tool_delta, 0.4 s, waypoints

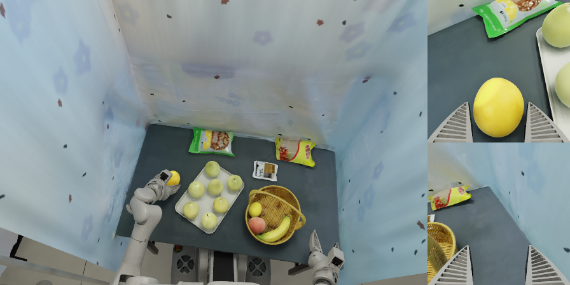R 457 1224 237, 35 60 72, 86 10 -50, 85. L -190 1324 523, 19 81 55, 83 17 -54, 84. Camera 1374, 1 87 48, 100 -1 0

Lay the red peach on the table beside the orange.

R500500500500500500501 L516526448497503507501
